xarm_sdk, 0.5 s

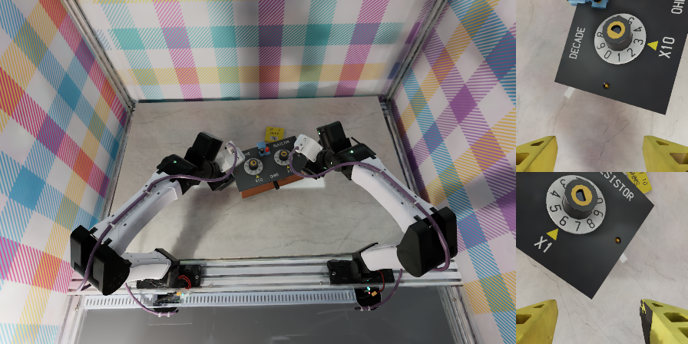R 325 -161 174, 51 23 -83, 78 -54 33, 56. L 282 123 195, 49 -29 -82, -79 -55 -27, 55. Camera -162 21 959, 49 -1 -87, -2 -100 -1
right.set_servo_cartesian([325.0, -160.8, 174.0, 158.2, -27.2, 65.7])
right.set_gripper_position(477)
left.set_servo_cartesian([282.4, 122.5, 195.2, -161.6, -30.0, -64.4])
left.set_gripper_position(468)

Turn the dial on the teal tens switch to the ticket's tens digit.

finish()
